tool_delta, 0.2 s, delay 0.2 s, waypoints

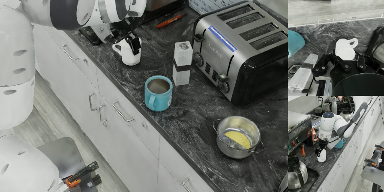R -46 823 969, 19 97 12, -50 -1 87, 73. Camera 888, 0 74 67, 100 0 0

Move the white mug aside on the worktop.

R503499505501498501460
